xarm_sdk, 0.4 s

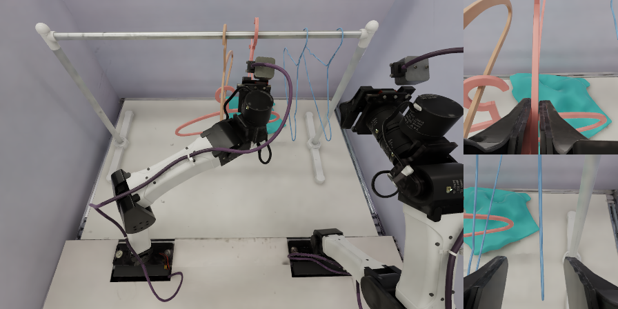R 255 -289 475, 98 1 -18, 1 -100 0, 43. L 375 -57 417, 100 -5 -1, -5 -100 -1, 4. Camera -105 14 851, 52 -2 -86, -2 -100 2
right.set_servo_cartesian([255.5, -288.6, 475.2, 180.0, -79.5, 0.7])
right.set_gripper_position(428)
left.set_servo_cartesian([375.0, -57.3, 417.3, -145.7, -89.2, -37.2])
left.set_gripper_position(40)

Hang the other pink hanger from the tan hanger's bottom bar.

right.set_servo_cartesian([252.6, -288.1, 476.7, 180.8, -79.9, -0.1])
right.set_gripper_position(439)
left.set_servo_cartesian([348.2, -54.1, 432.7, -123.6, -88.6, -58.4])
left.set_gripper_position(0)
